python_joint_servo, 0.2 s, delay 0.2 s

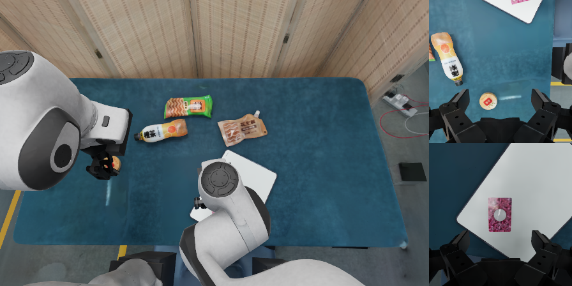R joints 20 -16 27 -165 15 150 -25, 252 -13 126, 0 0 -100, 22 -97 0, 85. L joints -1 -40 1 -153 -1 112 45, 332 245 317, 0 -3 -100, -100 0 0, 85. Camera 156 -12 867, 37 3 -93, 5 -100 -1
right.servo_j([0.341, -0.282, 0.478, -2.882, 0.256, 2.612, -0.430])
right.gripper.move(0.085)
left.servo_j([-0.019, -0.697, 0.019, -2.666, -0.017, 1.961, 0.786])
left.gripper.move(0.085)

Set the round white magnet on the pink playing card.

right.servo_j([0.341, -0.269, 0.476, -2.879, 0.256, 2.624, -0.431])
